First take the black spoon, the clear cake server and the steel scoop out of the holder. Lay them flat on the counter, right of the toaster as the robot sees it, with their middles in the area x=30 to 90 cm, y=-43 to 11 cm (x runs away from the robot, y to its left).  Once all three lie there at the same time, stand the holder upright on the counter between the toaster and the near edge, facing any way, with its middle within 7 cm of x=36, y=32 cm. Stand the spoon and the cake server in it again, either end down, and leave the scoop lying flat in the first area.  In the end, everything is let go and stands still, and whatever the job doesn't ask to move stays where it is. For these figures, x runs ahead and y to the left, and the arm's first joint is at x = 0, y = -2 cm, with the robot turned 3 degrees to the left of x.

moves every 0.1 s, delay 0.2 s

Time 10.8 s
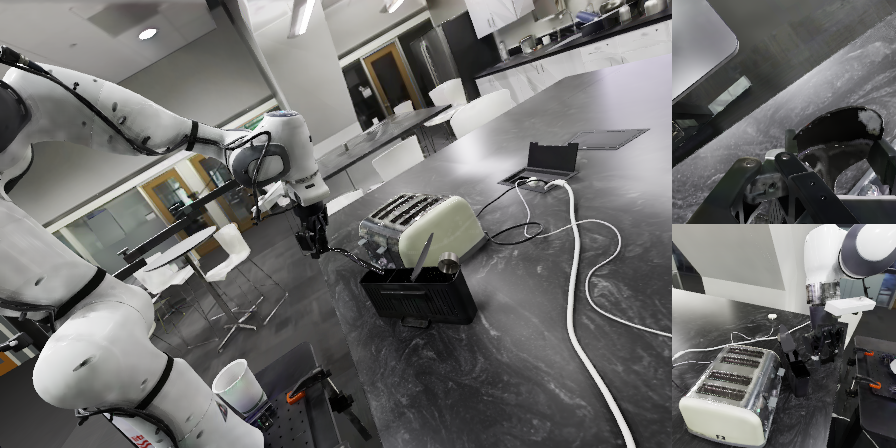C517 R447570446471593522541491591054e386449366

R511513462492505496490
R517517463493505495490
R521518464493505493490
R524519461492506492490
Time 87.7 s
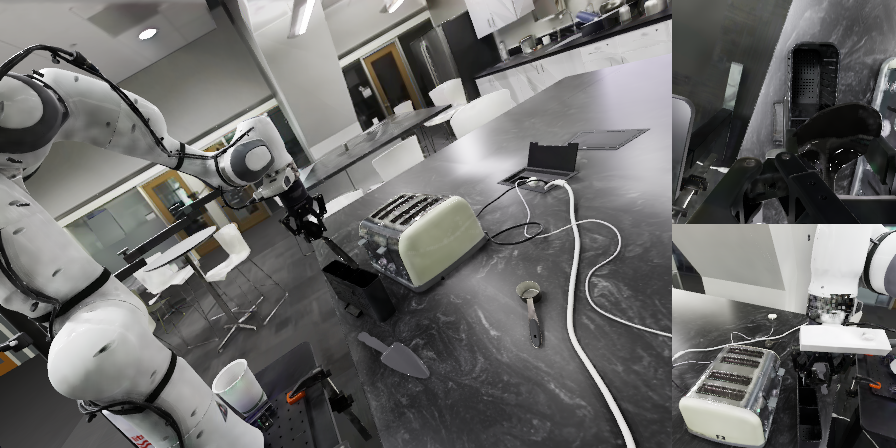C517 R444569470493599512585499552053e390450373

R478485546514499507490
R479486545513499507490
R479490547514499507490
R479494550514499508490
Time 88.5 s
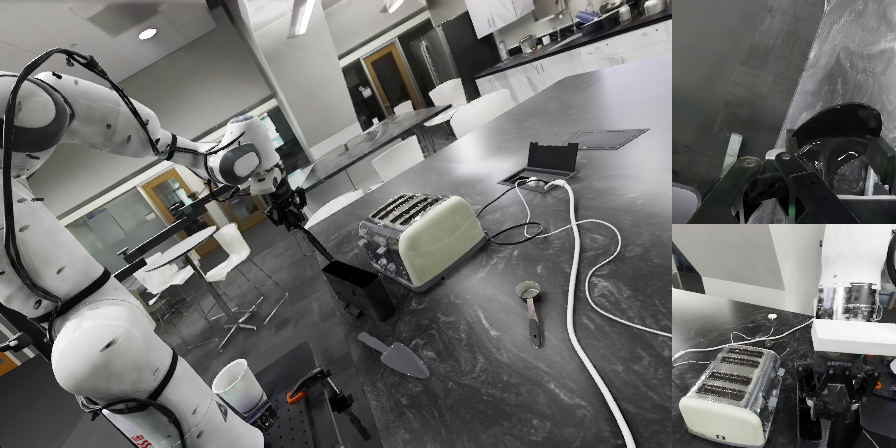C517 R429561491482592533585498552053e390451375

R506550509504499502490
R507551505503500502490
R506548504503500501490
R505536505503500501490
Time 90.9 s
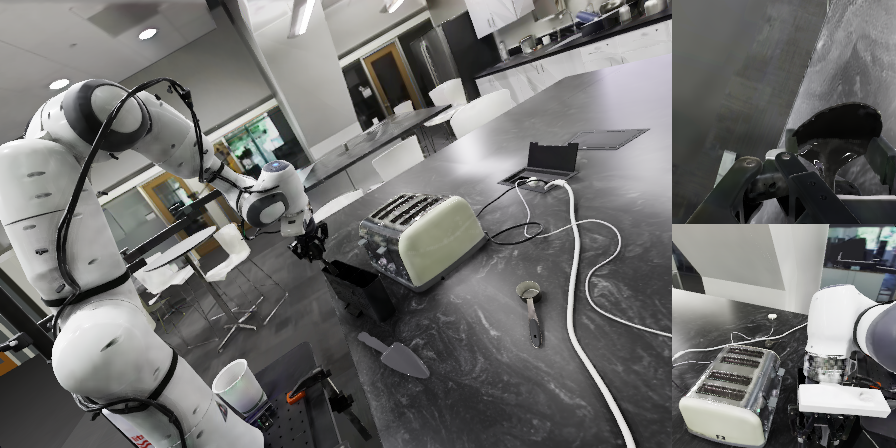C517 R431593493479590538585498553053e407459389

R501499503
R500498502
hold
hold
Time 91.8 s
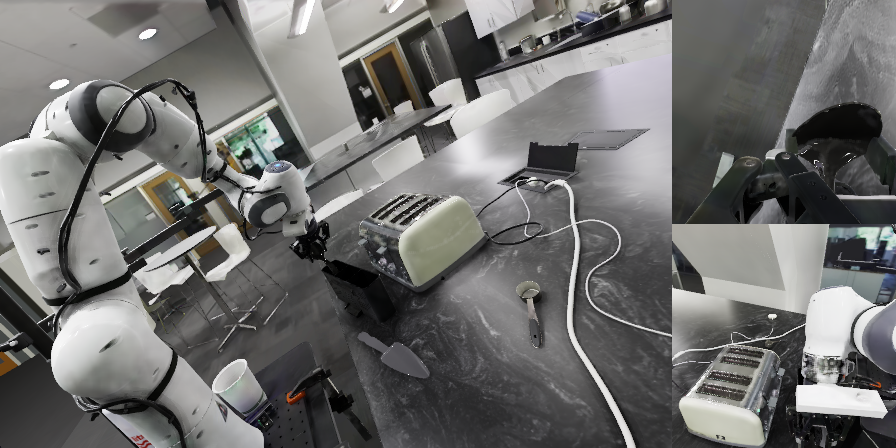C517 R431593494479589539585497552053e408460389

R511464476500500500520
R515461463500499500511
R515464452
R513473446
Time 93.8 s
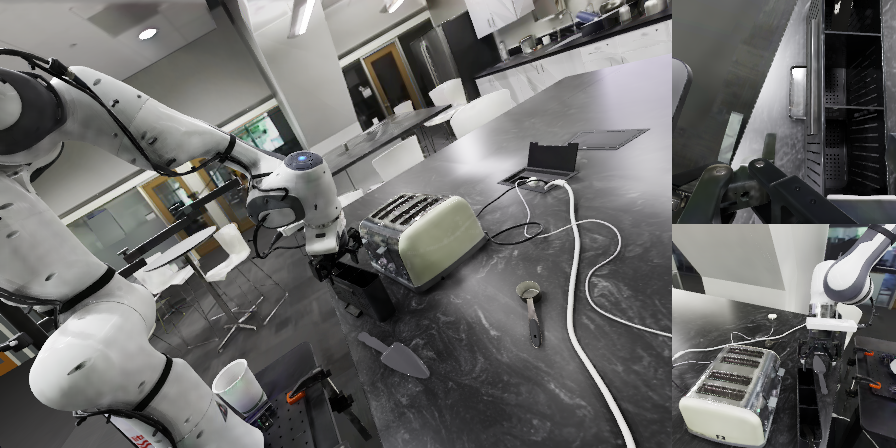C517 R455592438477588541585498553080e398451370

R510515451
R510517452499498502500
R510519452499498503500
R510520452499498503500
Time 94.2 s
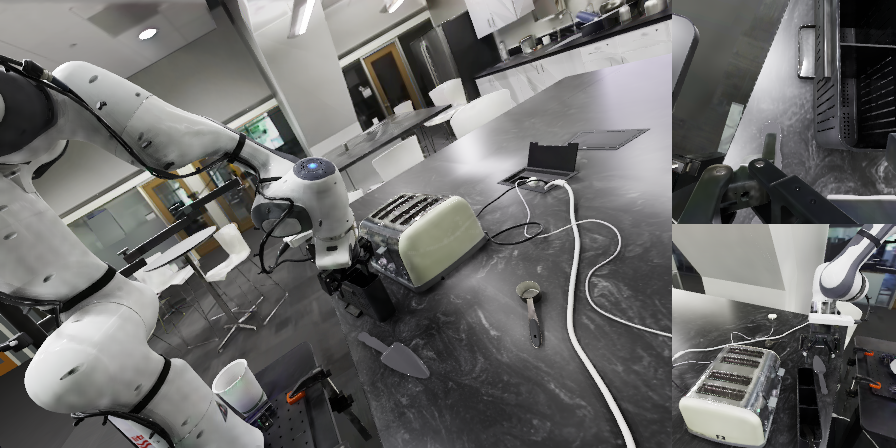C517 R460595425477588542585497553080e400451368

R510520453499497503500
R510521454500497503500
R511520455500497503500
R512519458500498504500
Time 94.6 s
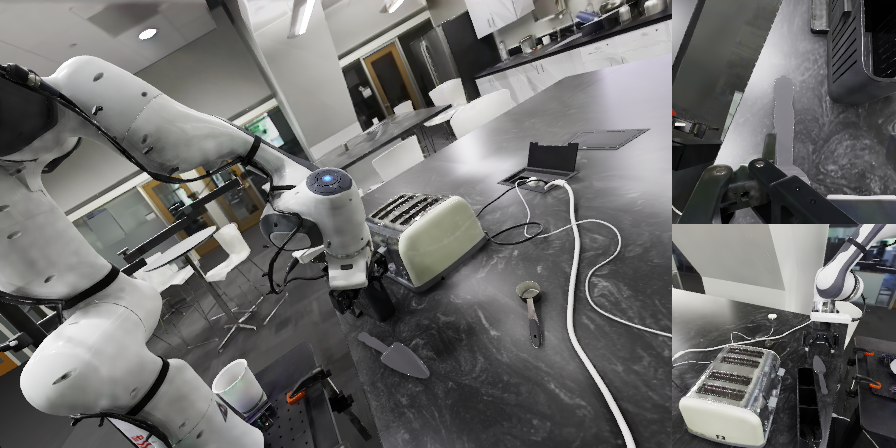C517 R464600411477588541584497553080e406452366

R509515468500498504500
R508513473500498503500
R506511477500498503500
R505510479499498503500
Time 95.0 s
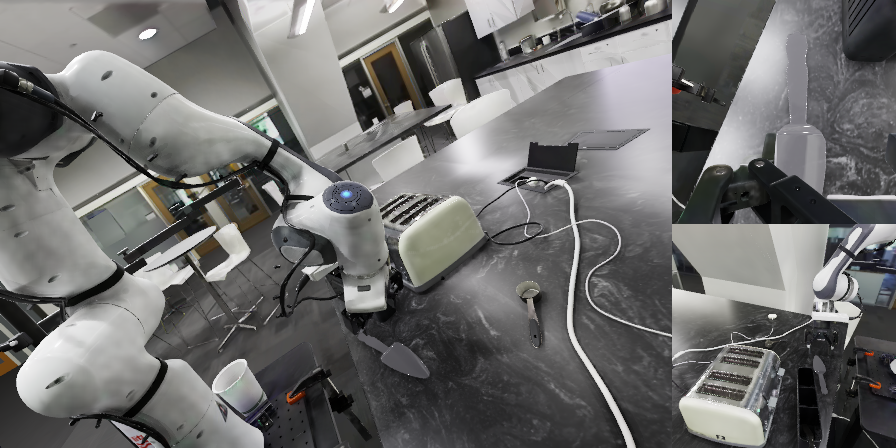C517 R468606400476588542584498554080e412454364

R504508480499498503500
R503507483500498503500
R501506485500498502500
R501505486500498502500
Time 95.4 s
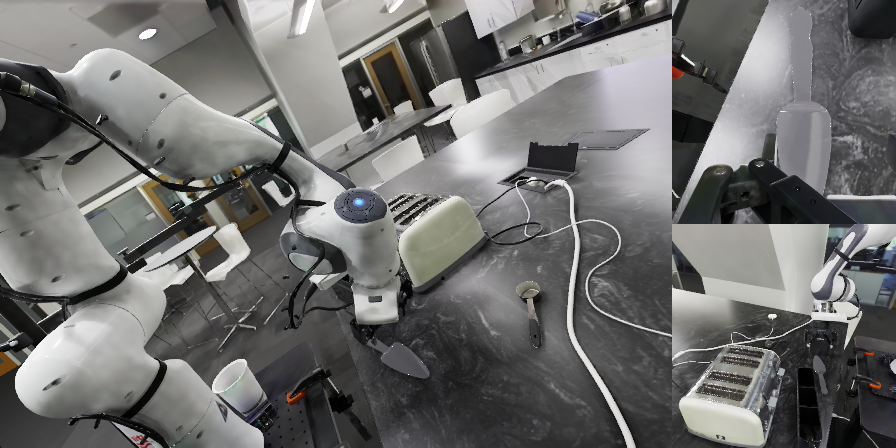C517 R470608395475588542584498554080e416456363

R500505486499498502500
R500504486499498503500
R500504486499498503500
R499503489500498503500
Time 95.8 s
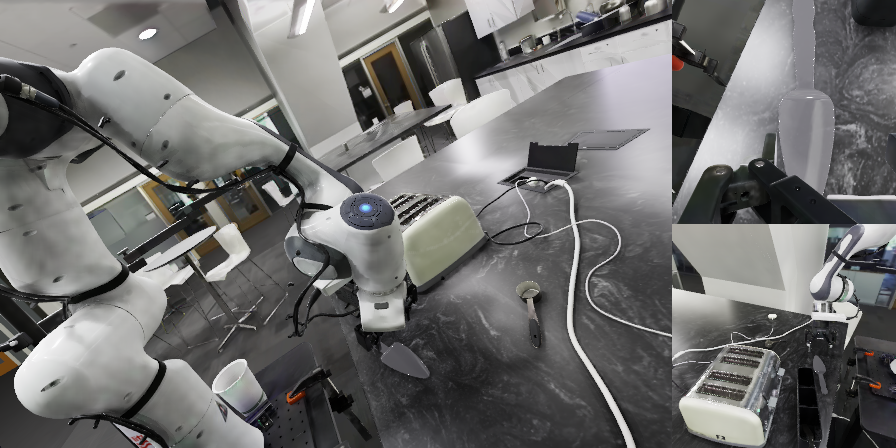C517 R471610392475587542584498554080e418457362

R499502491
R498501493
R497500494
R497500495
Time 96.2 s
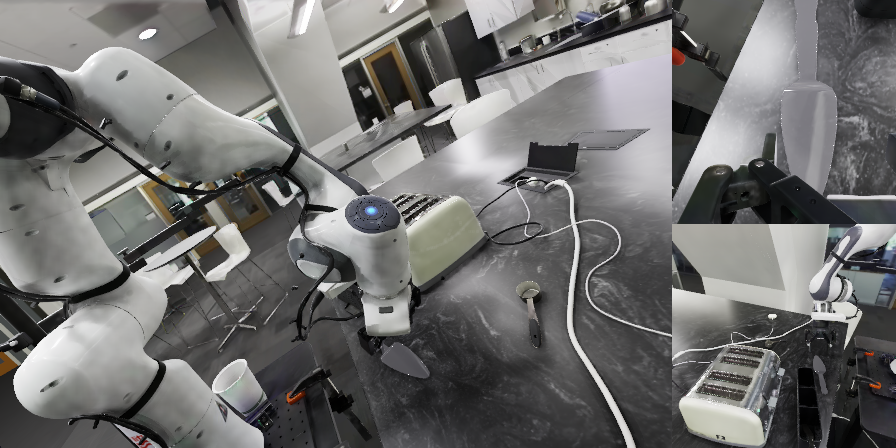C517 R472611390475587542584498554080e419457361

R496500495
R497500495
R498500497
hold
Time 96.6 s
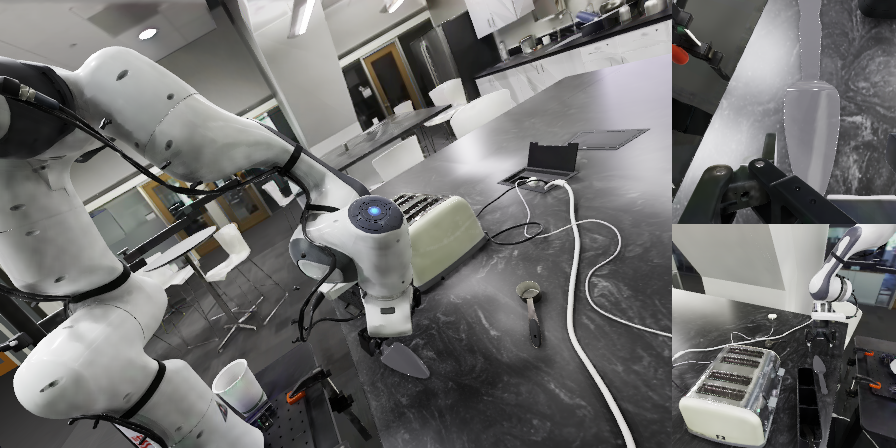C517 R472611390473587542583499556080e419457361

hold
hold
hold
R496513507
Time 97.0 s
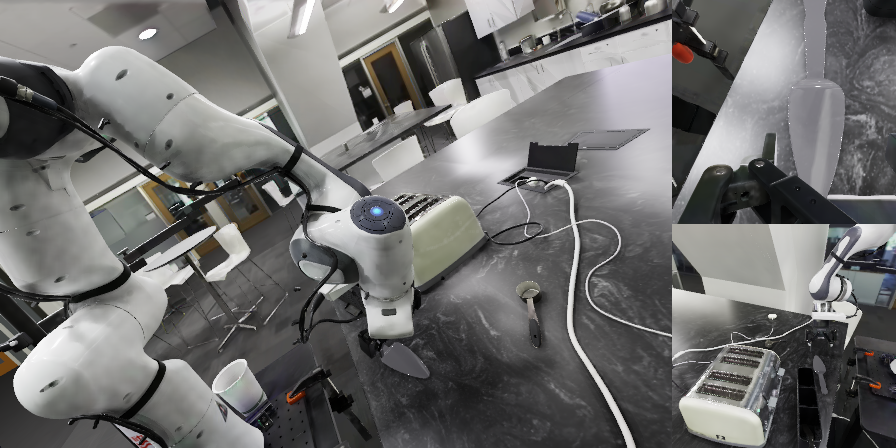C517 R471611389472587541583500556080e420458361

R492523512
R490531516
R494527514
R496526512
R499522511499500496500
R500520510500500496500
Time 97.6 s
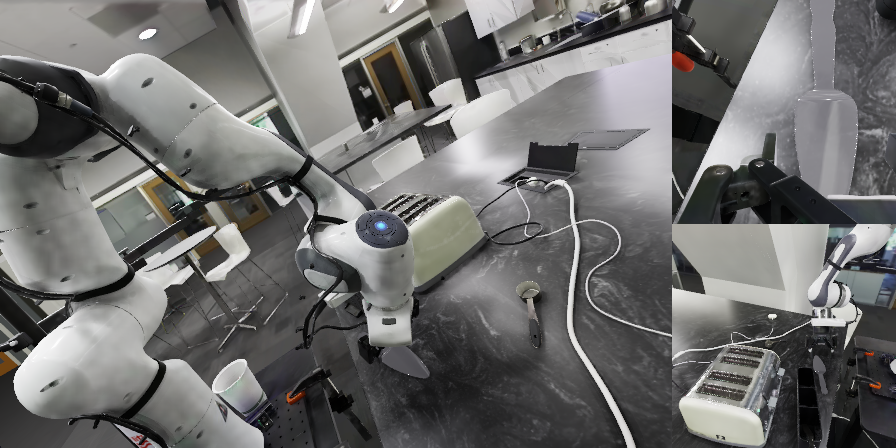C517 R468617392470586541583502556080e424460362

R500518509500500496500
R500516508500500496500
R501514506500500496500
R501513506499500496500
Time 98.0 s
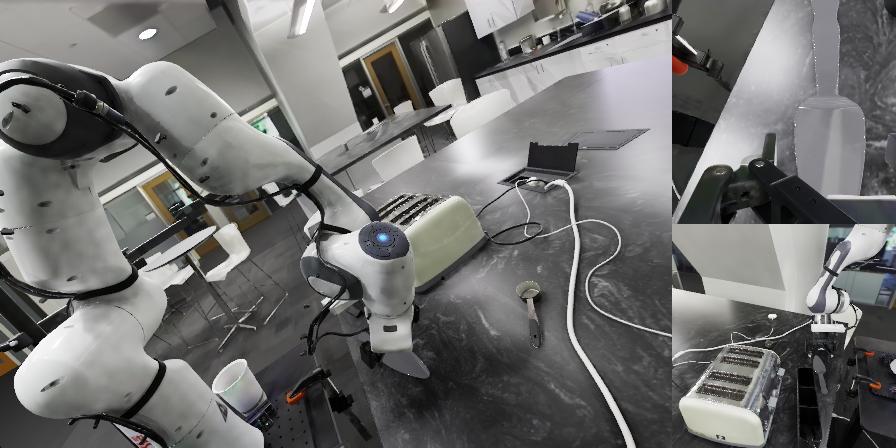C517 R466622394470586541583502556080e428463364

R501512506499500496500
R500512506499500497500
R501510505500500497500
R502508503500500496500
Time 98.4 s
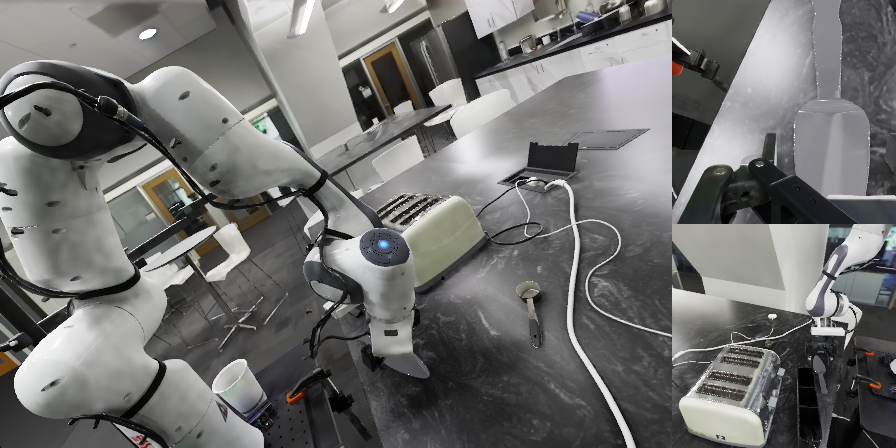C517 R466625396470586541583502555080e430465364

R503506502499500496500
R503504501499500496500
R502503501499500496500
R502503501499500496500
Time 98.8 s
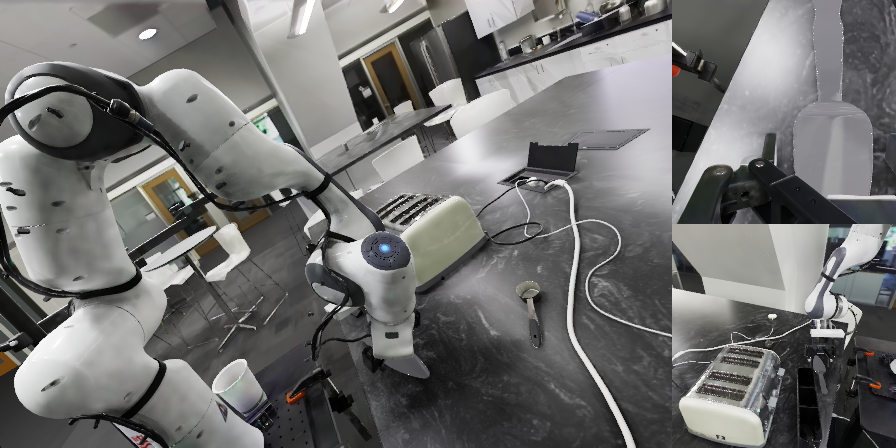C517 R465626396470586542583502555080e432466365

R500503501
R498502500
R497501499
R498500499
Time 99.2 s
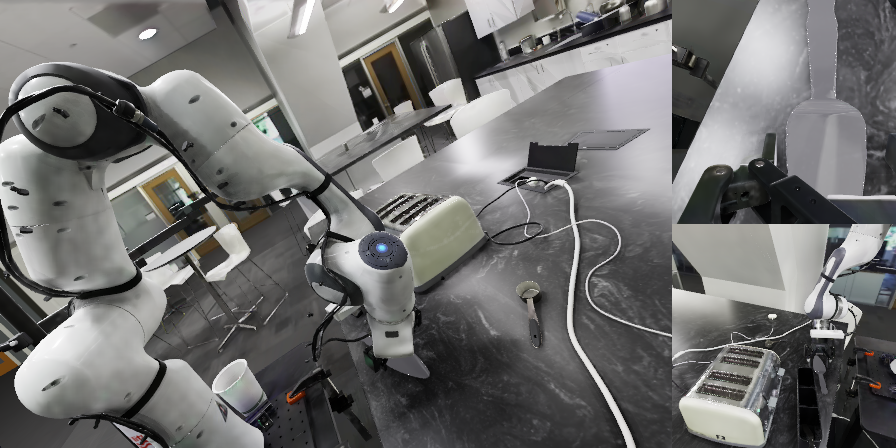C517 R467627397473587541583500555080e432466365

hold
hold
hold
hold
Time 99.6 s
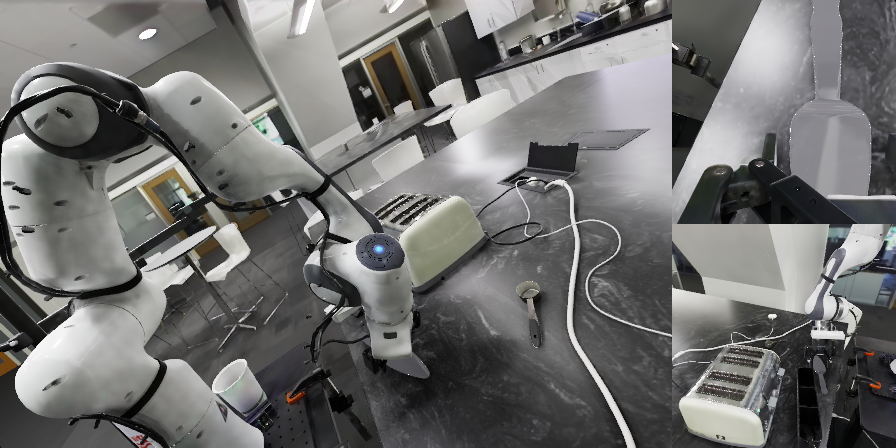C517 R466628397473587541583500556080e432466365

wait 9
R500499500500500500460
R500499500500500500460
R499499500500500501460
R499499500500500501460
R499500500500500501460
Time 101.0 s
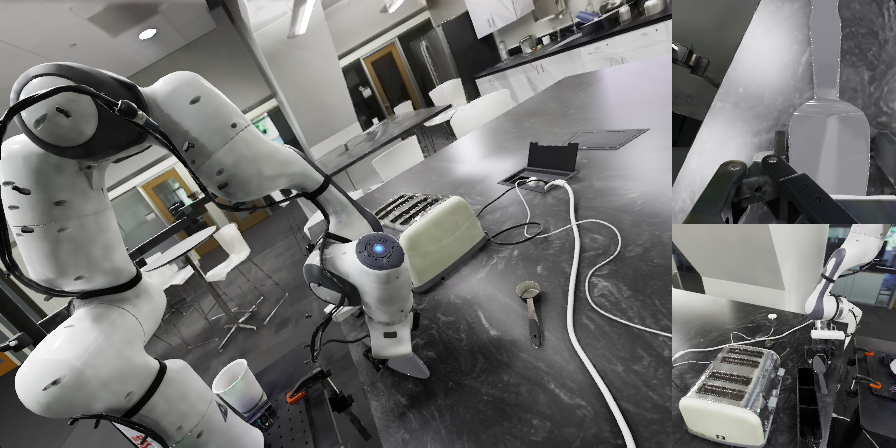C517 R466627397473587541583500556062e432466365

R499500500500500501460
R499500500500500501460
hold
hold
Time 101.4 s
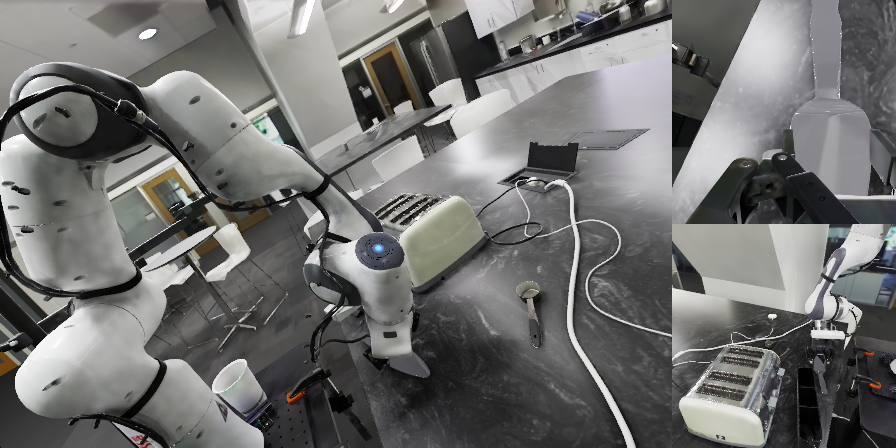C517 R466627397473587541583500556057e432466365

hold
hold
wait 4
R500477500
R500455501
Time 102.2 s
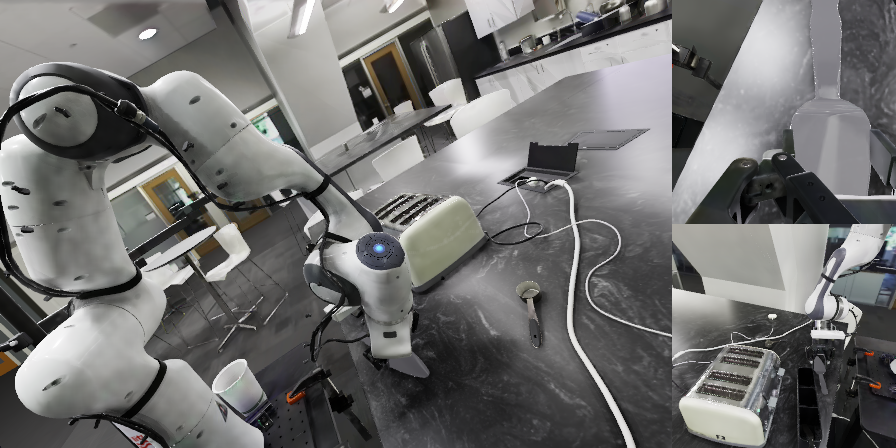C517 R466627397473587541583500556057e431465365

R501435506497500497490
R499422511494501494490
R494418519490501491490
R489419525486501489490
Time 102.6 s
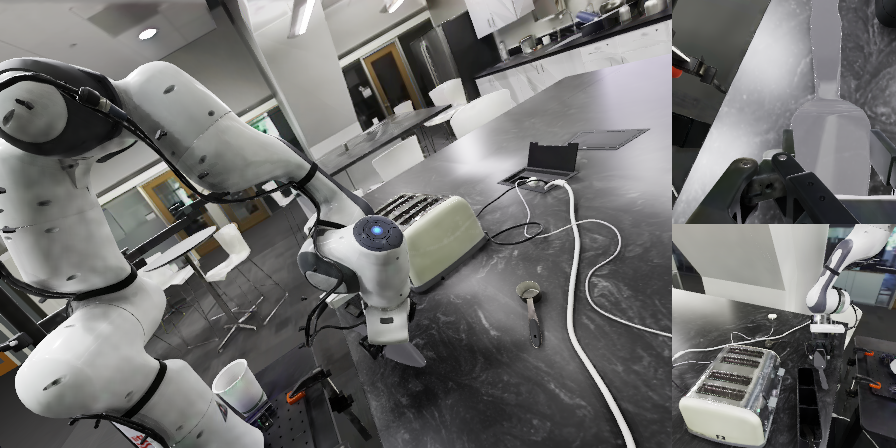C517 R467618397472587540583502556057e423460365

R487424530483501487490
R487429534481501486490
R488438535480501485490
R490444535480502484490
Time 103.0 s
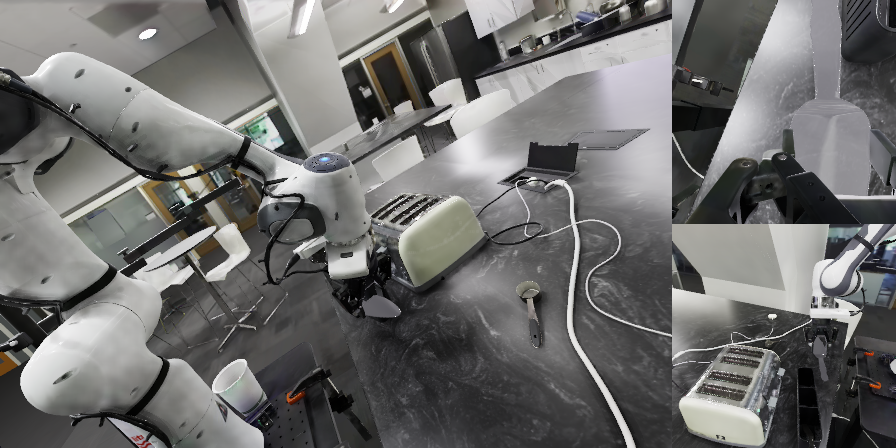C517 R467595405480594526583502555057e399451364

R492453536480502484490
R494459537480502485490
R496465539480501486490
R498469542480501486490
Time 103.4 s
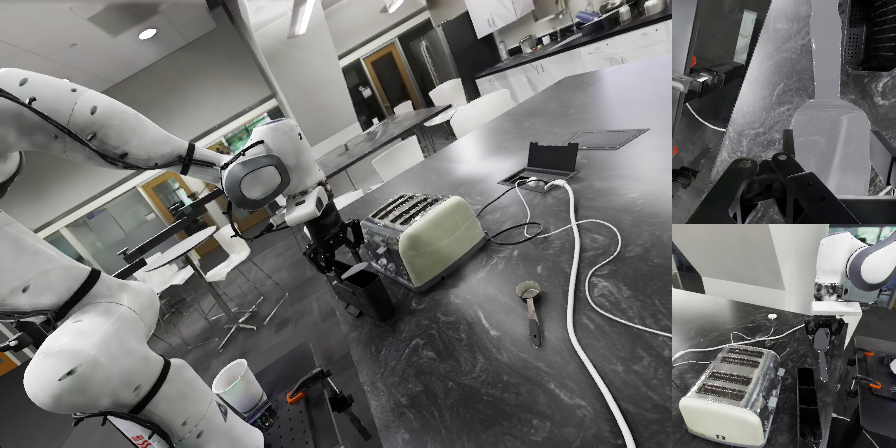C517 R464579415495600504584502554057e381449364

R500474544481501487490
R501478545481501487490
R503488537488501492490
R503494538490500494490
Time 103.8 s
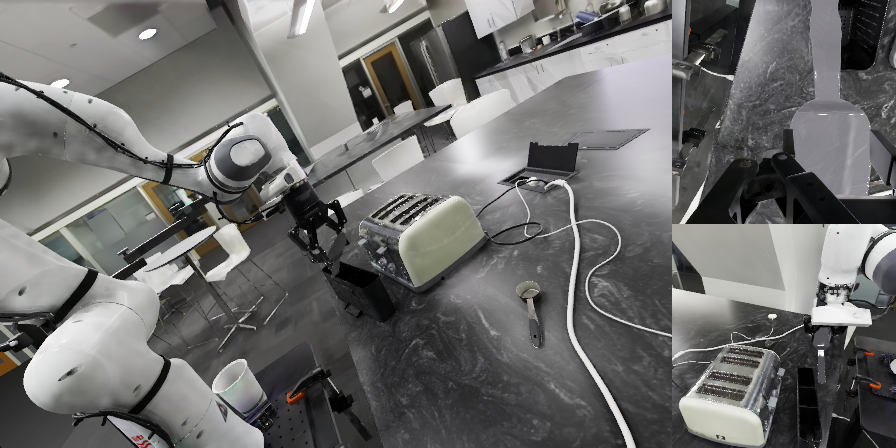C517 R462569424512597480585501552057e375449366

R503498536490500496490
R502499536490500497490
R501501533494500499490
R500503532495500500490
